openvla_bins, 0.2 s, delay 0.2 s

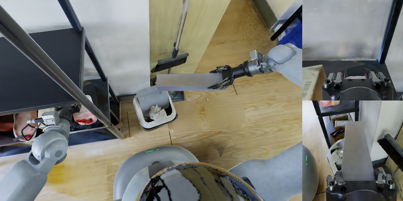R 276 -92 802, -71 22 67, 7 -92 38, 67. L -359 -19 758, -14 -57 81, 99 -16 6, 45. Camera 1252, 0 -36 -93

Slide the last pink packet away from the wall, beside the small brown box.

105 125 128 129 119 127 71 121 142 116 132 126 127 118
